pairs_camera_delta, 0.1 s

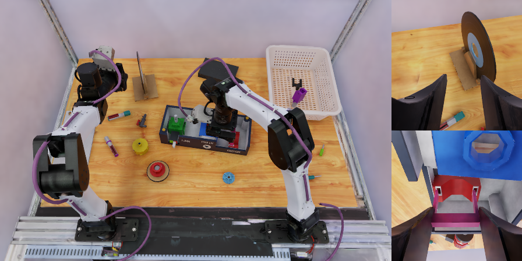R 125 9 1023, 0 50 86, 16 -85 50, 58. L -272 -201 1000, 20 -69 70, 98 15 -12, 44. Camera 974, 0 -50 -87

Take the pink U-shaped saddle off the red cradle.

R: position x=+4 y=-3 z=-13 rotation rx=-0.4 ry=+1.0 rz=+1.0 grip=-41 | L: position x=+0 y=+0 z=+0 rotation rx=+0.0 ry=+0.0 rz=+0.0 grip=-1
